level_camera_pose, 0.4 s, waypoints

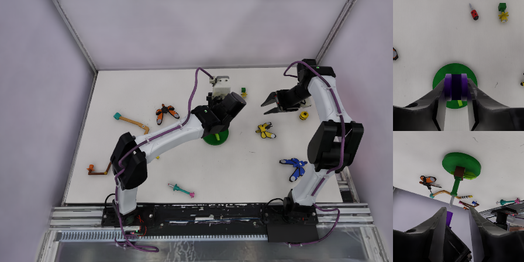R 251 785 522, -42 90 14, 22 25 -94, 30. L 58 761 512, 2 52 86, 100 -2 -1, 23. Camera 968, -3 88 48, 100 3 0
R563696380458590514522525406030 L515690378502552586600498499023

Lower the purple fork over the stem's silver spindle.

L514692379499552586600500502000
